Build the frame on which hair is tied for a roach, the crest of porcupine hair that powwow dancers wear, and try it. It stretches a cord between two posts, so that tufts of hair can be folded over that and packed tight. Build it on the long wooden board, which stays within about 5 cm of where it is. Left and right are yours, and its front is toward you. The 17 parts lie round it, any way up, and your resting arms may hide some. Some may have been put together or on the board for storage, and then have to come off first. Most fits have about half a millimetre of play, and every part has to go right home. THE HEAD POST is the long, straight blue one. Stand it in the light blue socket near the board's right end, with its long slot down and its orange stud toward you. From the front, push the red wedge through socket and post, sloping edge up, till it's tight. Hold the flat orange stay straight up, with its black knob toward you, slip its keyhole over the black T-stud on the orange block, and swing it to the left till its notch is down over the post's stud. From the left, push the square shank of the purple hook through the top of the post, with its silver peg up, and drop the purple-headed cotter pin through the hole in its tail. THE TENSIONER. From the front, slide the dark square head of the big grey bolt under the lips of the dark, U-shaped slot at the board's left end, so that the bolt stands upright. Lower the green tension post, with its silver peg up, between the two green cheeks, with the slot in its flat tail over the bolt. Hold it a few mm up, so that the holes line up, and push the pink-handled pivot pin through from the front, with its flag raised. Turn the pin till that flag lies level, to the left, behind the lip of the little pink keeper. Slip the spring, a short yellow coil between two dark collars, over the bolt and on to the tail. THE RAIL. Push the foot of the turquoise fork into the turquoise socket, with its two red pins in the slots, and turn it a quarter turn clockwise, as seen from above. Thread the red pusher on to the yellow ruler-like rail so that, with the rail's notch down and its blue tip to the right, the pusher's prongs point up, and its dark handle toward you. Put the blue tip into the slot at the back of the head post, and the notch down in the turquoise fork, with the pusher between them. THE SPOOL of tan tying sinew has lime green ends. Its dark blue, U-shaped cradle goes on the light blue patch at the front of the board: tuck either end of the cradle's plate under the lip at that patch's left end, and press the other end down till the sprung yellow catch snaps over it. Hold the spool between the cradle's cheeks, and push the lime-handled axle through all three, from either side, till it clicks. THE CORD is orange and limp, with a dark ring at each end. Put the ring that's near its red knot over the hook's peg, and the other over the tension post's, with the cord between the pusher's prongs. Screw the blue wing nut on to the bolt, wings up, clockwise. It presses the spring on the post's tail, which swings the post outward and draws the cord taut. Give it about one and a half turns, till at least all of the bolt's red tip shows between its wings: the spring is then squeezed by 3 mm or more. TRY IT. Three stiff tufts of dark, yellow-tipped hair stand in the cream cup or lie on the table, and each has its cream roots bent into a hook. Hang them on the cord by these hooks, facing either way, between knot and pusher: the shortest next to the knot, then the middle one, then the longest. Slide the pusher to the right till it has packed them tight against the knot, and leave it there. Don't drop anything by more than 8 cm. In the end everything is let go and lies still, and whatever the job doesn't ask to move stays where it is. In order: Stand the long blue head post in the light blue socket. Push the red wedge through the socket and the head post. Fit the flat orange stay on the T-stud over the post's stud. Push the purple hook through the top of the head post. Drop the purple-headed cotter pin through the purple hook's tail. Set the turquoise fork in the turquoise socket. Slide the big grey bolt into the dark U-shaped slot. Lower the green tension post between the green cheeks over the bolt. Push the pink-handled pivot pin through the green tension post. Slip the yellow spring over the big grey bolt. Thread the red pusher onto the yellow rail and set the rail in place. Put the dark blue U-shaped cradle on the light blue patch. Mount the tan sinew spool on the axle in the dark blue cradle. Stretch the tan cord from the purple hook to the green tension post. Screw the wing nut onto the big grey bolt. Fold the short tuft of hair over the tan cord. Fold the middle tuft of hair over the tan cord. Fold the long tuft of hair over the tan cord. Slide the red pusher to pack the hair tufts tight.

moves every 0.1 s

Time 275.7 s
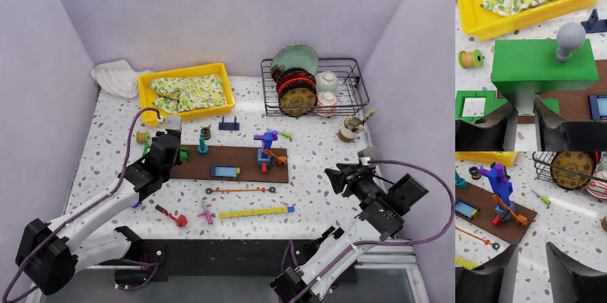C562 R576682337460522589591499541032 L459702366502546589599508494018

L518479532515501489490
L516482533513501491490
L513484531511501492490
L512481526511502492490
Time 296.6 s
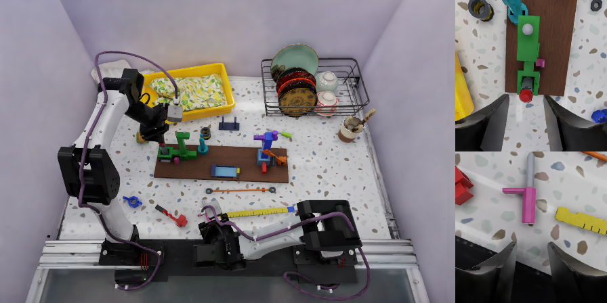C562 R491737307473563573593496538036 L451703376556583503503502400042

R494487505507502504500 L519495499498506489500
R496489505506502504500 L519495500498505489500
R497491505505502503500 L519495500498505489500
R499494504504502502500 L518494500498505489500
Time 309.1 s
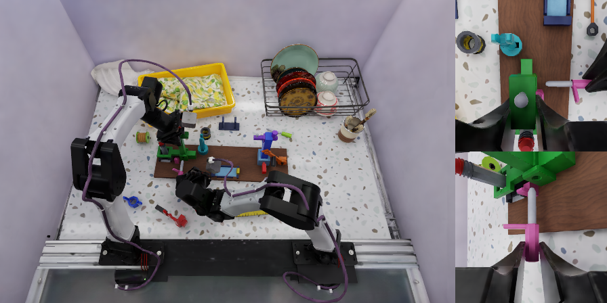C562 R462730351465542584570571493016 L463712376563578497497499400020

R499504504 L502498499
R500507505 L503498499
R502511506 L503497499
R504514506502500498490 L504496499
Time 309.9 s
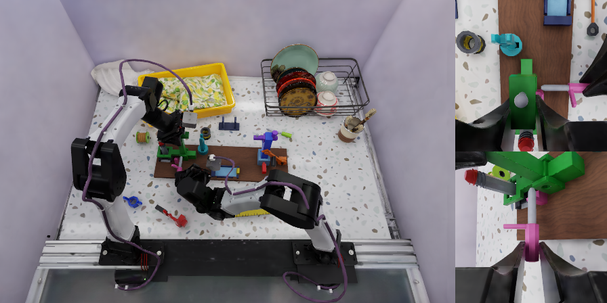C562 R461727353464538585567574495016 L464712376562578497497499400020

R504520505499500496490 L503496499
R504521503499499496490 L503497499
R503522501499499495490 L503497499
R503522500499499495490 L502497499
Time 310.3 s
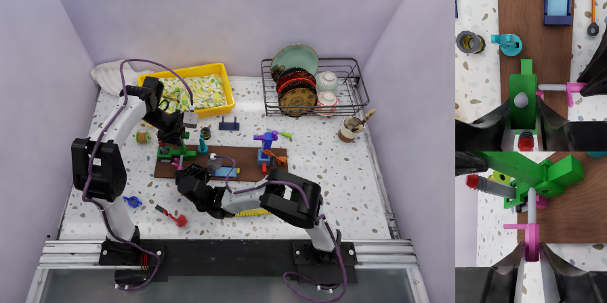C562 R462727354465538586566575495016 L464712375562579497497499400020

R503522500499499495490 L502497499
R503522500499499495490 L502497499
R503520500499499496490 L502497499
R502515500499499497490 L502497499
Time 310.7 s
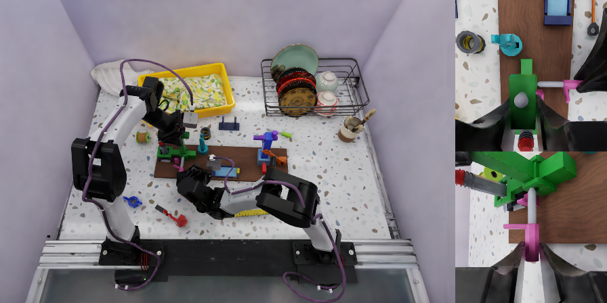C562 R462731354466540585569572494016 L464712375562579497497499400020

R501507500 L502497499
L502497499
L502497499
L502497499
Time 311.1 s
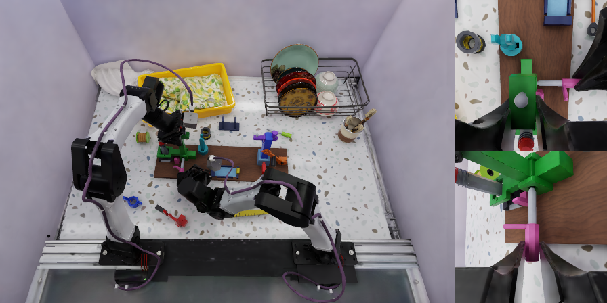C562 R462732354465540585570572495016 L464712375562579497497499400020

L502497499
L502497499
L502498499
hold
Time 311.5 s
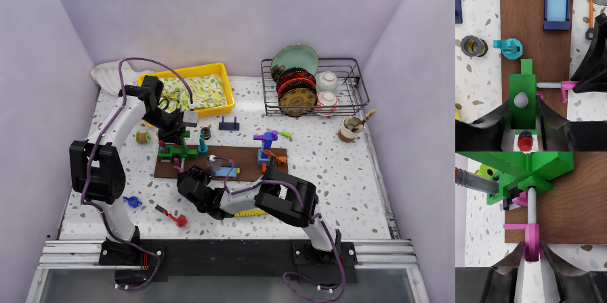C562 R462732354465540585570572495016 L465709375563577499497501400020

L498506501
L497508501498501502490
L497508501498501502490
L496507502
L495506503
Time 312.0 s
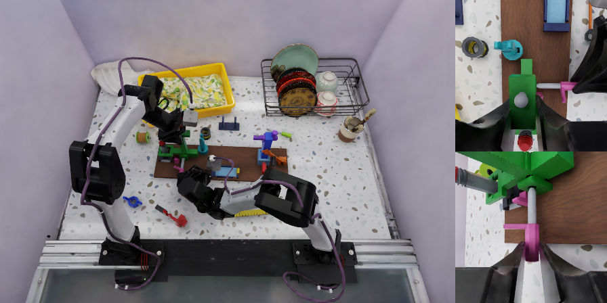C562 R462732354465540585570572495016 L465709375564577499497500400020

L495508503
L494510502
L495511501
L495510501
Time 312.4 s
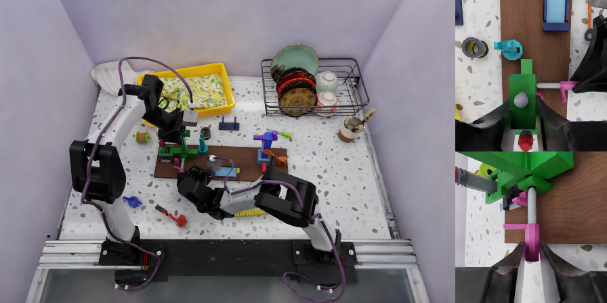C562 R462732354465540585570572495016 L465709375564577498497500400020

L495511501
L495511501
L495511501
L495511501
L495510501
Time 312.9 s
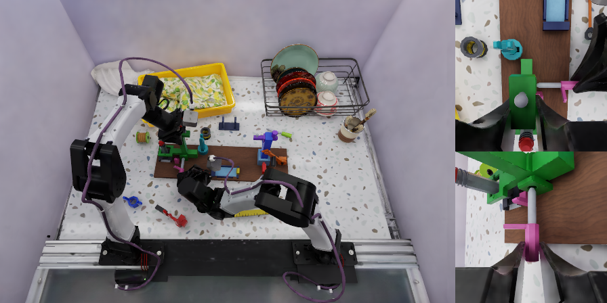C562 R462732354465540585570572495016 L465710375563577497496500400020

L496507501
L497504500
L498502499
L498501499
L498501499
L498501500
L498501499
L499501499
L499501500
L499501500
L499501500
L499501500
R500500501
R500501503
R500501505500500499490
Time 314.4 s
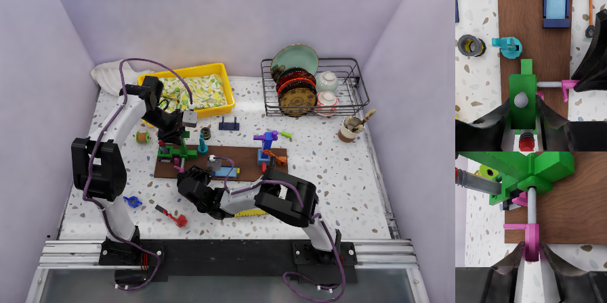C562 R462732355466540585570572494016 L464711375563578496496499400020

R500501506
R499501504
R499501503
R499501502
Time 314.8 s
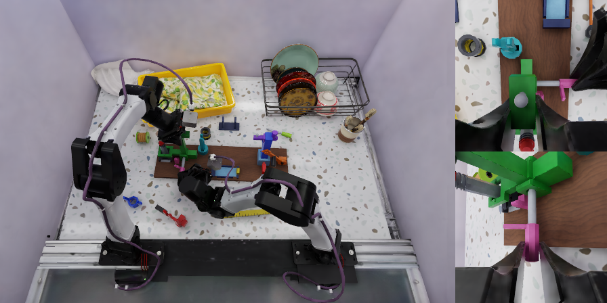C562 R463732355466540585569572494016 L464711375563578496496499400020

R499501502
R499501502
R499501502
R499501502
R499500502
R499500502
R499500502
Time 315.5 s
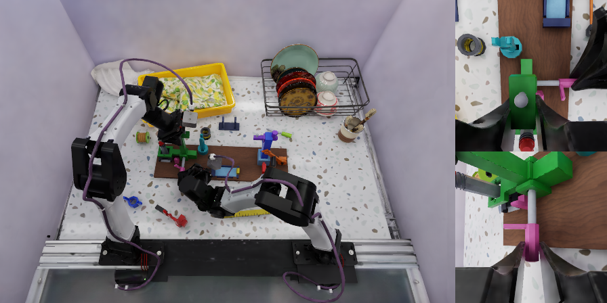C562 R463732356465540585570571495016 L464711376563578496496499400020

R499500501
hold
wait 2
R499500502
R499501503500500499490
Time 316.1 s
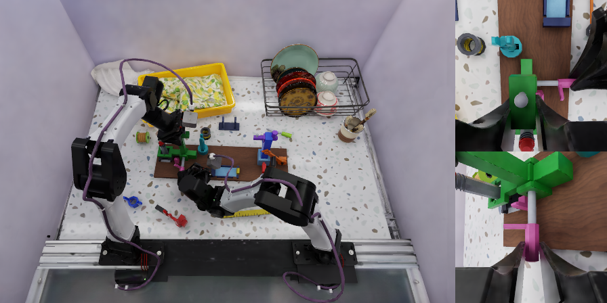C562 R462732356466540585570571495016 L464711376562578497496499400020

R500500505
R500501506
R501501506
R500500507
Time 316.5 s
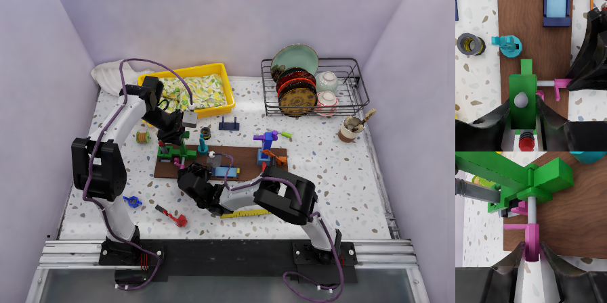C562 R462733358466540585571571495016 L464711376562578497496499400020

R501500505
R501500505
R500500505
R500500505
R500500505
R500500504
R500500504
R500500504
R500500504
R500500504
R500500504
R500500504
R500500504
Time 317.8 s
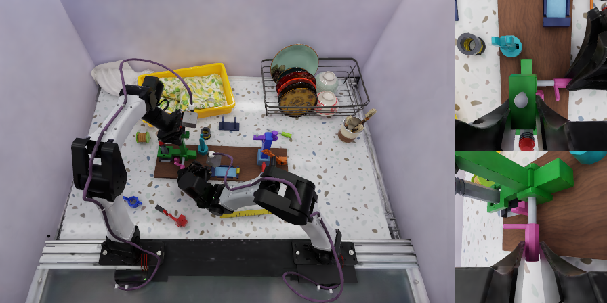C562 R462733358466540585571570495016 L464711376562578497496499400020

R500500504 L500500500500500499527
R500500504 L500500500500500499527
R500500504 L500500500500500499524
R500500502
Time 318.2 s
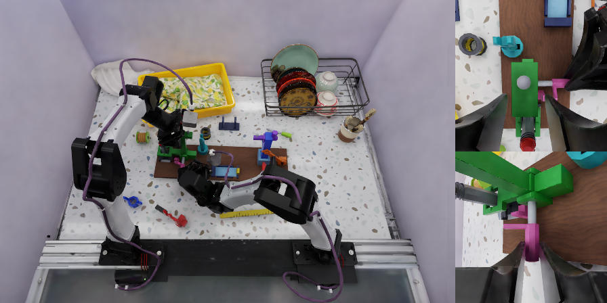C562 R463733359466541585571570495016 L464711376563578497496499400046

hold
L500500498
L500500498
L493493494497500500500
L486485491496501501500
L480476497498499499505
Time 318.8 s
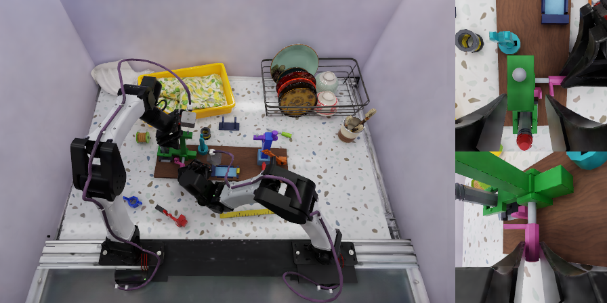C562 R463733360466541585571570495016 L462710375562578496497497400047

L477468505501496497505
L473467512504490495500
L470469513505485492500
L478474510505487492500
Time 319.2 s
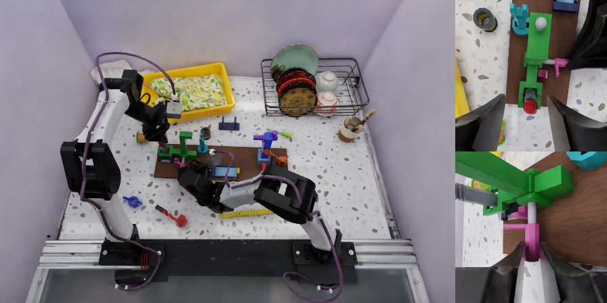C562 R463733360466541585571570495016 L453705378563577503505499400051

L483473515506486491500
L489477519505486491500
L490482522504486491500
L492485520504488492500
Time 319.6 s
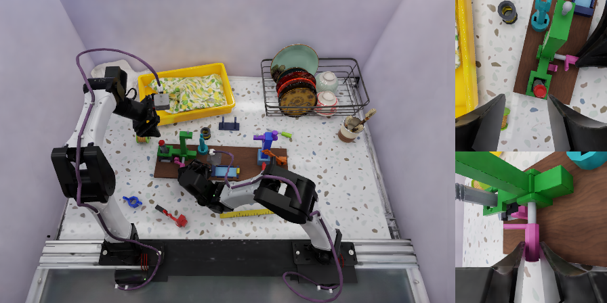C562 R463733360466541585571571495016 L446700382566573516521503402051

L494485519504490494500
L497486518504493494500
L497486517504494495500
L496486517504494495500
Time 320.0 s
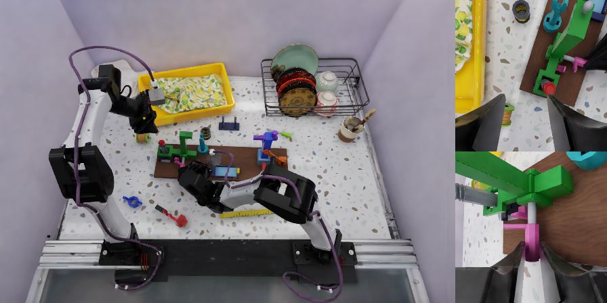C562 R463733360466541585571571495016 L443699385567571522528503404051

L496487517504495495500
L497488517504495495500
L498489517503496496500
L498490517503496496500
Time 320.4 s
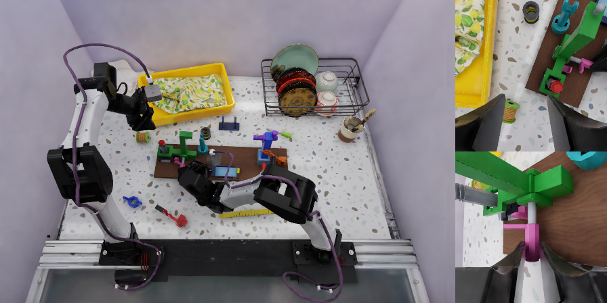C562 R463733360466541585571571495016 L442697387567570526532505405051

L499491515503497496500
L500495512501498496500
L501498510500498497500
L503498509500499497500
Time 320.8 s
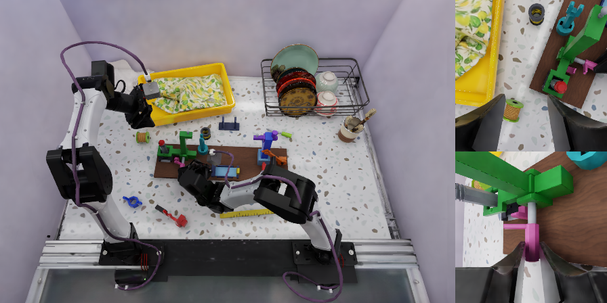C562 R463733360466541585571571495016 L441696389567569529534506406051

L503498509500499497500
L503498509501499497500
L503499508
L502499505
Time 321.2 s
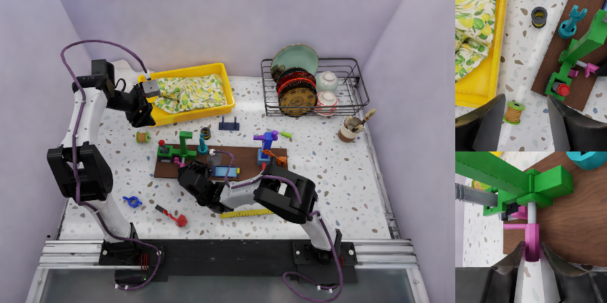C562 R463733360466541585571571495016 L441696391567568529535506406051

L502499503
hold
hold
hold
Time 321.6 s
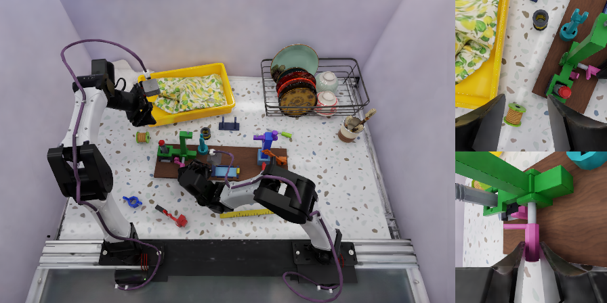C562 R463733360466541585570571495016 L442695391568567530535506407051

hold
R500500503
R499500506501500501490
R499500508
R498501509
R498501511
R498501513
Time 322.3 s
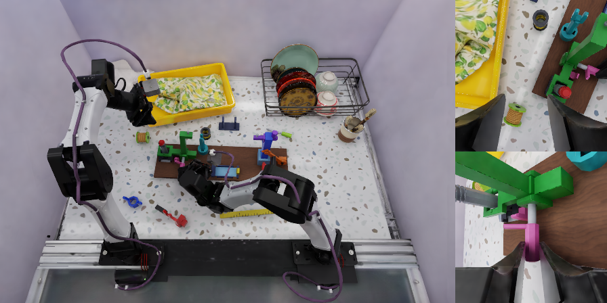C562 R462733360466540585570571495016 L442695391568567530535506407051

R499501515
R499501516
R498501516
R499501517
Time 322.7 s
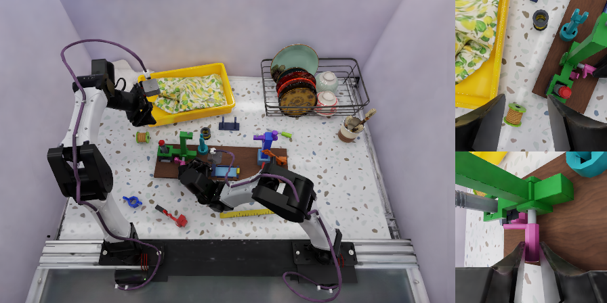C562 R463733362466539586569572495016 L442695391568567530535506407051

R499501517
R499501517500499499490
R499501514
R499501512
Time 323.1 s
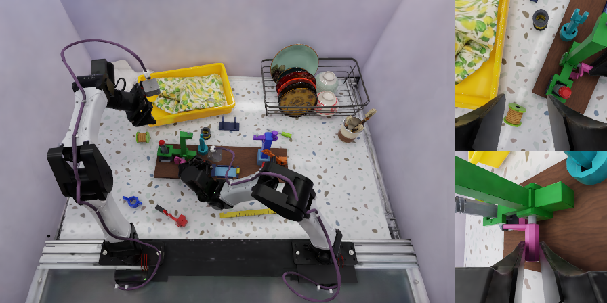C562 R463733364466539586569572495016 L442695391568567530535506407051

R499501512
R499501511
R499501509
R498501503
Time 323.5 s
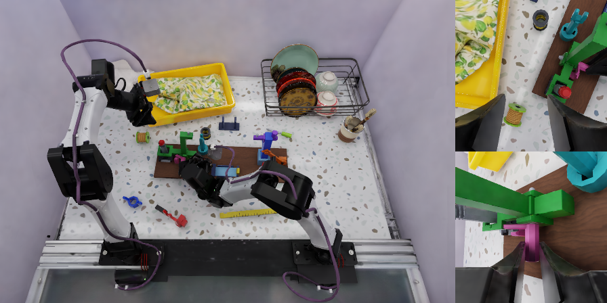C562 R463733366466538586570572495016 L442695391568567530535506407051

R499501503
R499501503
R499501503
R499501503
R499501503
R499501503
R499501503
R499501503
R499501503
R503505502498499492490
R507509501497499484490
R509511500496499478490
R511512499495499474490
R511512499495499473490
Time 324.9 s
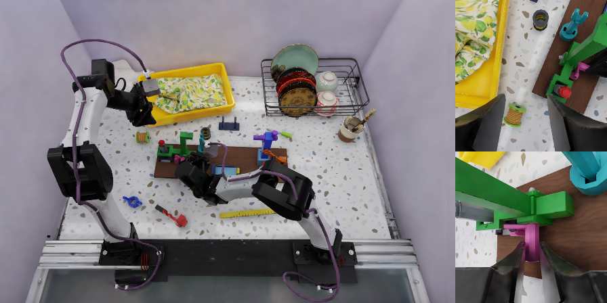C562 R463733366472544585579561495016 L442695391568567530535506407051

R512511498496499473490
R512510498497500473490
R513510498498500473490
R513509498498501473490
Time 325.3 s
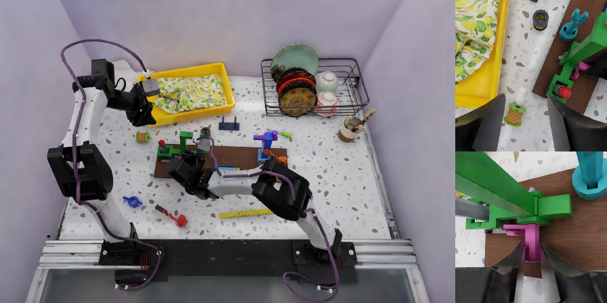C562 R463733366479551584589545495016 L442695391568567530535506407051

R513508498498501473490
R513508498498501473490
R514507498498501473490
R514507498498501473490
